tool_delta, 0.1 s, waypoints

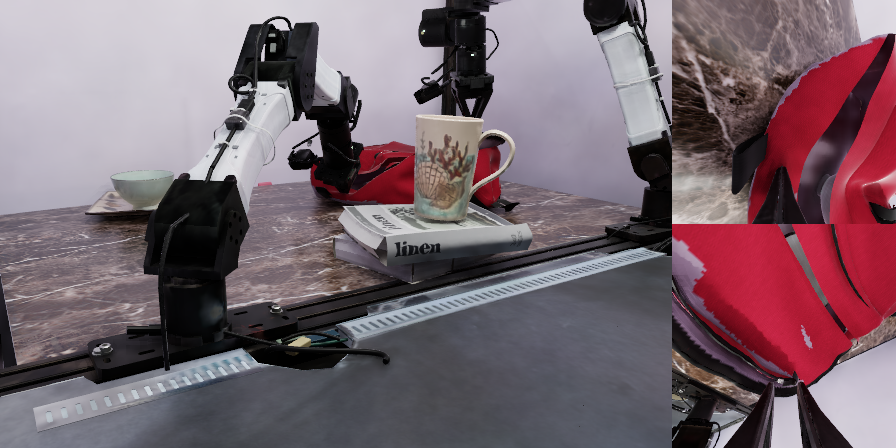R 272 98 1213, 9 99 12, -1 -12 99, 25. L 15 236 1189, 11 78 61, 38 -60 70, 0. Camera 269, 0 25 97, 100 1 0

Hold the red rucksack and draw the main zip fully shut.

R500500500500500500501 L470516513492495500500
